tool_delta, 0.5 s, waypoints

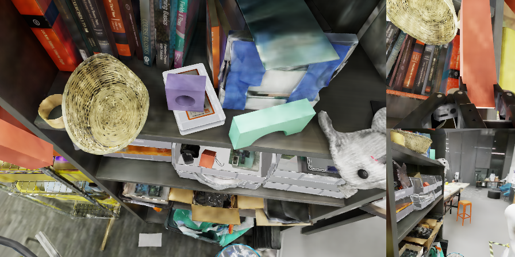R -263 265 133, -12 56 82, -97 12 -23, 31. Camera 858, 0 89 46, 100 0 0

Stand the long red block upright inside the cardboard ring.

R425493589500511517469
